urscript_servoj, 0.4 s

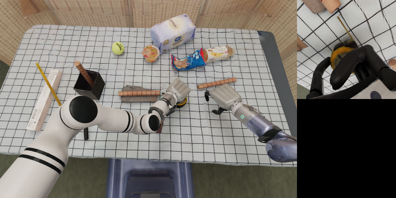R joints 40 -66 -1 -100 -61 48 -17, 369 -261 86, -10 25 -96, 93 37 0, 44, tips -9 87 125, -20 125 145, -22 77 84, -37 81 73, -51 82 59. L joints -92 -114 -17 -61 8 39 63, 405 -131 46, -15 -20 -97, 81 -59 0, 72, tips -1 77 137, 14 141 149, 16 79 82, 31 83 70, 47 86 60. Camera 142 7 739, 36 1 -93, 1 -100 -1
servoj([0.7030, -1.1543, -0.0185, -1.7503, -1.0571, 0.8310, -0.2888]) # right
rq_move(144) # right
set_thumb([-0.009, 0.087, 0.125]) # right
set_index([-0.020, 0.125, 0.145]) # right
set_middle([-0.022, 0.077, 0.084]) # right
set_ring([-0.037, 0.081, 0.073]) # right
set_little([-0.051, 0.082, 0.059]) # right
servoj([-1.6023, -1.9894, -0.2896, -1.0710, 0.1470, 0.6885, 1.1000]) # left
rq_move(73) # left
set_thumb([-0.001, 0.077, 0.137]) # left
set_index([0.014, 0.141, 0.149]) # left
set_middle([0.016, 0.079, 0.082]) # left
set_ring([0.031, 0.083, 0.070]) # left
set_little([0.047, 0.086, 0.060]) # left

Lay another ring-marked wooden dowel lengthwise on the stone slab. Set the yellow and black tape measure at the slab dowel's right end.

servoj([0.7030, -1.1543, -0.0190, -1.7494, -1.0571, 0.8310, -0.2872]) # right
rq_move(129) # right
set_thumb([-0.008, 0.087, 0.125]) # right
servoj([-1.5870, -2.0413, -0.2873, -0.9798, 0.2022, 0.6389, 1.0690]) # left
rq_move(186) # left
set_thumb([-0.001, 0.076, 0.137]) # left
